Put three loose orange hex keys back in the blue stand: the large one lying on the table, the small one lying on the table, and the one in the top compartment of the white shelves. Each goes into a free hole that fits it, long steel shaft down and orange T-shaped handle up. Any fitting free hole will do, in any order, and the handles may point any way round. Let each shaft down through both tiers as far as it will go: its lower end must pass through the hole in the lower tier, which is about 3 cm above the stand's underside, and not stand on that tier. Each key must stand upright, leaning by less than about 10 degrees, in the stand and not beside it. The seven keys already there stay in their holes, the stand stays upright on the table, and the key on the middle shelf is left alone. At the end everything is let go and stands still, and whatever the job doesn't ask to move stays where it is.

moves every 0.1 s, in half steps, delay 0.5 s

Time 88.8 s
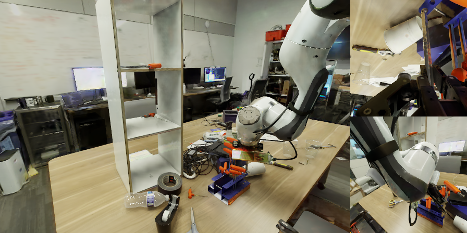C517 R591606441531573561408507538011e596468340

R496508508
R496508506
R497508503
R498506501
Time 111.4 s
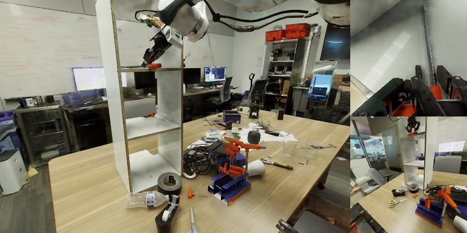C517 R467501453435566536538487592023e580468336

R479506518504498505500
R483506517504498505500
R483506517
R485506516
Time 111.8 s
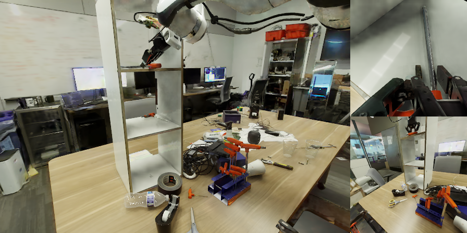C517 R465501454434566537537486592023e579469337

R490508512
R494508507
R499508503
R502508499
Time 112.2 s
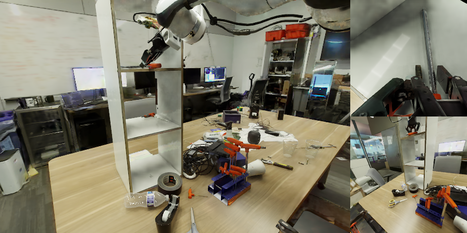C517 R464501455434565537538486592023e579469338

R503508497
R503508497
R503508497
R505502496499498498477
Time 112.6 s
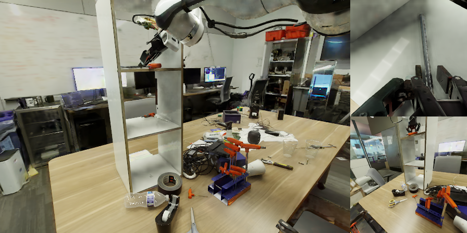C517 R462501457432563538538486592023e578471340

R505496496499498498477
R505496496499498496480
R505496496499500496488
R507496495499500498492
R507496495497500499492
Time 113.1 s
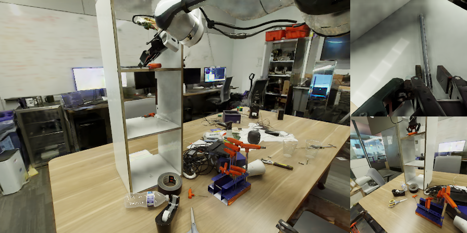C517 R462501457432563538537486592022e578471340

R507496495497500499492
R507496495
R507496495
R507496495
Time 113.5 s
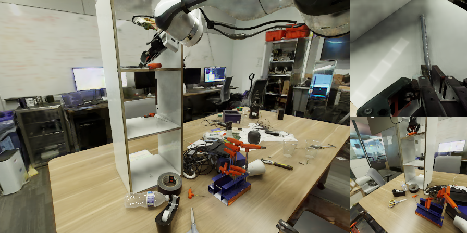C517 R462501457432563538537485592008e578471340

R507496495
R505496496
R505496496
R503496497
R503496497
R503496497
R507470491
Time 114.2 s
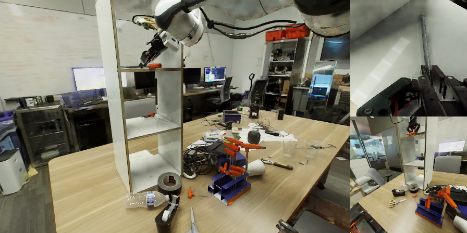C517 R462501457432563537537485592008e578471340

R511446483
R526440461
R535442440
R538458430
R545476415
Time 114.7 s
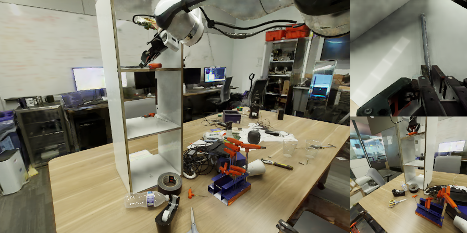C517 R462501457432564537536486592008e578471340

R551488408
R558494404
R549496424
R557494430507502495492
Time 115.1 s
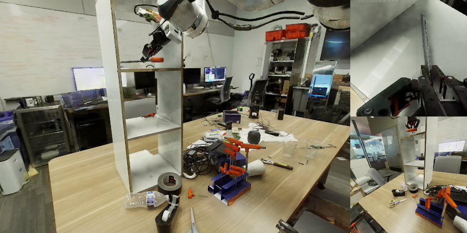C517 R465494453432564537536486592008e580468336

R565490433508500493492
R569486434508500493492
R581478449510500486492
R593470463509500479492
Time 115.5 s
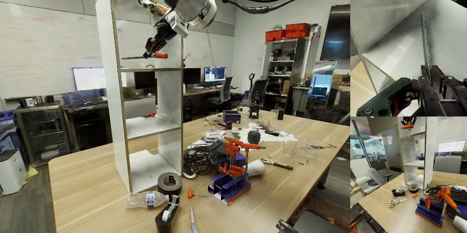C517 R471491442432564535536488592008e585461324

R600466478510498475492
R605470491510496471492
R604478500512494468492
R602482505512492468492
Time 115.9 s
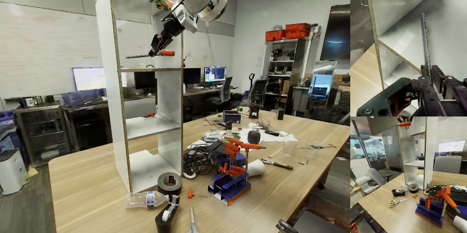C517 R479490433434567535536486592008e588457312

R571486508511494477492
R567494509508490476492
R570504510507488474492
R581510512506484470492
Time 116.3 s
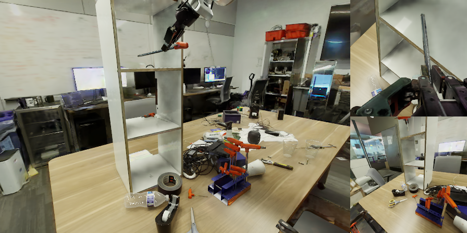C517 R493485429443574536533480592008e590455303

R585518515507482467492
R585526515507480467492
R580534515507480467492
R573542513507478467492
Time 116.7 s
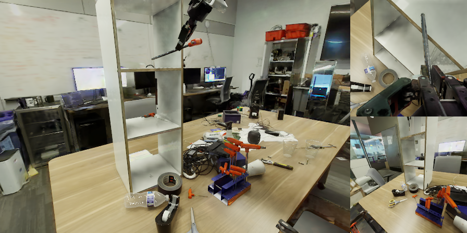C517 R506485428453581536528475593008e591455300

R571552514507478467492
R569558513507476467492
R567564514507476467492
R567566514507476467492
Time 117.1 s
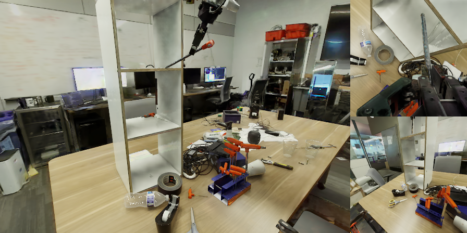C517 R520490429464587533517471594008e592455299

R564568512508476469492
R561568514508476469492
R559570516510474469492
R556568520512474468492
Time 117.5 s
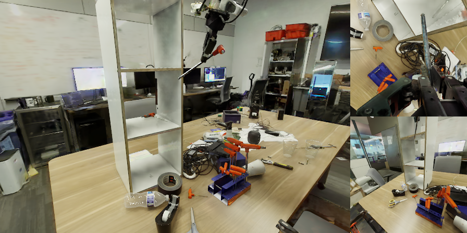C517 R532498431476592531504469595008e592455300

R553572521512472470492
R550574520510472471492
R550574520510472471492
R547576519510470471492
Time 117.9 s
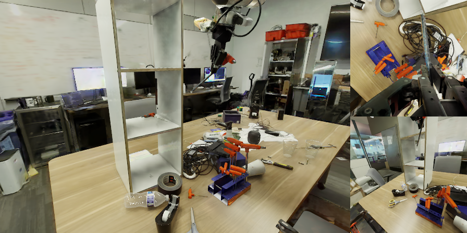C517 R542509431489595528490470595008e593455300

R546578519510470471492
R542580521510470471492
R526558518509474479492
R521560518508474482492
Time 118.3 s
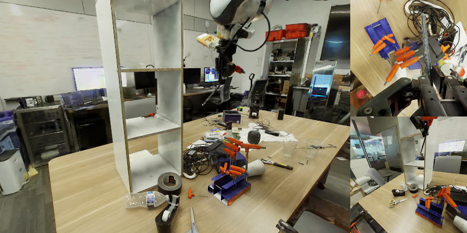C517 R552521432501596529477472593008e593455300

R523562517508470480492
R530574517506468476492
R519560516506472483492
R516566515506472483492
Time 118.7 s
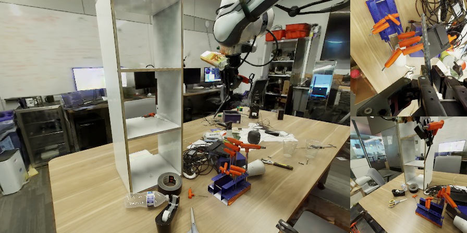C517 R561533433513594531464476590008e593455300

R519568516506470483492
R523578515505466479492
R513564512505472485492
R509568512503470486492
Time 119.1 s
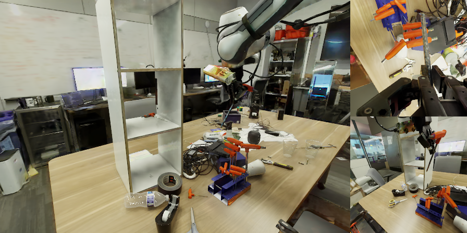C517 R567542433521592533454480587008e593455302

R508572510503470486492
R510582509505468485492
R503570509505474490492
R500574506504474492492
